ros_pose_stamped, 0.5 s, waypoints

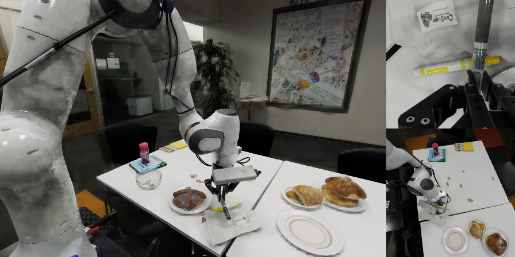R 467 -186 62, 7 6 -100, -69 73 -1, 15. Camera -99 -463 534, 78 55 -29, 57 -82 -3
pose: {position: {x: 0.4672, y: -0.1858, z: 0.0622}, orientation: {x: -0.369, y: 0.928, z: 0.015, w: 0.046}}
gripper: {position: 0.0147}

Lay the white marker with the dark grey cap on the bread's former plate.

pose: {position: {x: 0.5138, y: -0.3417, z: 0.0768}, orientation: {x: -0.372, y: 0.928, z: 0.009, w: 0.027}}
gripper: {position: 0.0002}
